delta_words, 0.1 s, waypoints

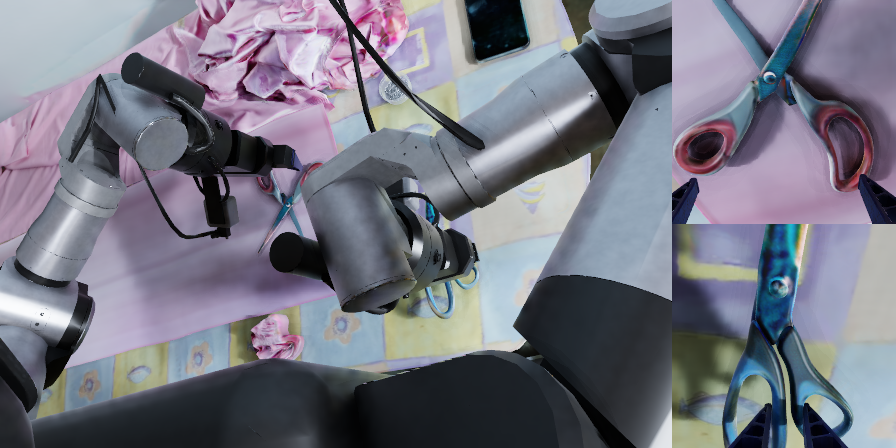R -168 663 49, 0 100 0, 97 0 24, 20. L -447 650 230, 0 100 0, -99 0 12, 96. Camera 708, -45 88 17, 89 45 0

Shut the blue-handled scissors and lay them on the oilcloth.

R right 3 down 12 near 9 ccw 5 close 20 L left 1 cw 1 open 1
